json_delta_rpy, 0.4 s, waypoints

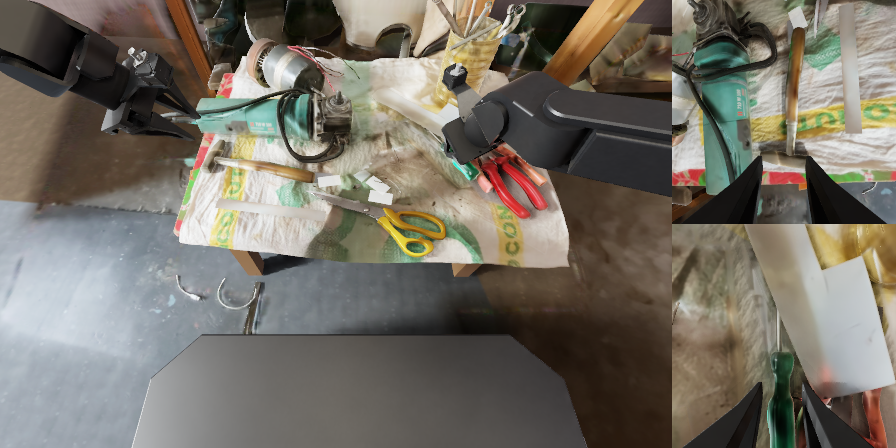R 607 -187 33, 45 4 -89, 42 -89 17, 31. L 571 250 118, 20 -55 -81, -93 15 -33, 33. Base. Camera 219 26 431, 50 1 -87, 0 -100 -1

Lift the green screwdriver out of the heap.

{"right": {"position": {"x": 0.8, "y": -2.0, "z": -14.5}, "rotation": {"roll": 0.0, "pitch": -0.2, "yaw": -0.4}, "grip": 0.30}, "left": {"position": {"x": -0.1, "y": 0.2, "z": -0.2}, "rotation": {"roll": 0.1, "pitch": 0.0, "yaw": 0.1}, "grip": 0.34}}
